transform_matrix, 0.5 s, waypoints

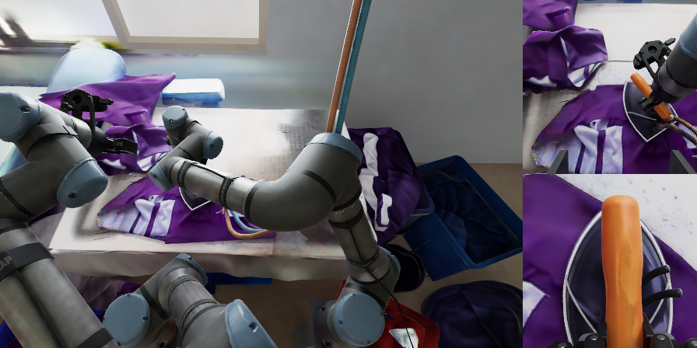R 511 211 109, 0 0 -100, 52 -85 0, 29. L 372 337 424, 48 -1 -88, -2 -100 0, 87. Camera -82 -28 992, 56 -2 -83, -1 -100 2
right matrix: 0.852 0.524 0.004 0.511 0.524 -0.852 -0.003 0.211 0.002 0.004 -1.000 0.109; gripper: 0.029
left matrix: 0.876 -0.022 0.482 0.372 -0.018 -1.000 -0.013 0.337 0.482 0.003 -0.876 0.424; gripper: 0.087

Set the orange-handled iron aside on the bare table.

right matrix: 0.854 0.521 0.000 0.522 0.521 -0.854 -0.003 0.173 -0.001 0.002 -1.000 0.154; gripper: 0.000
